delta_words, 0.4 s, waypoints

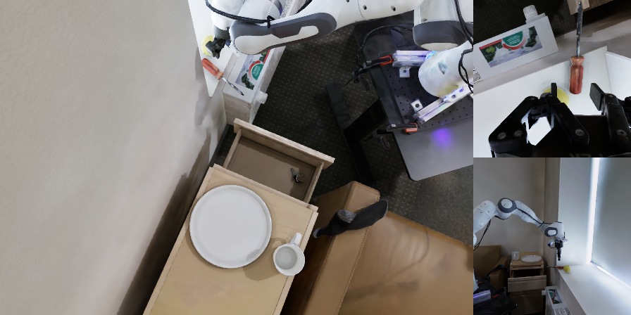R -44 1092 559, -11 99 -7, -68 -12 -72, 51. Camera 1451, 0 98 19, 100 0 0

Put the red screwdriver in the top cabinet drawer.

R left 29 down 21 near 15 tipnear 1 tipleft 1 close 1
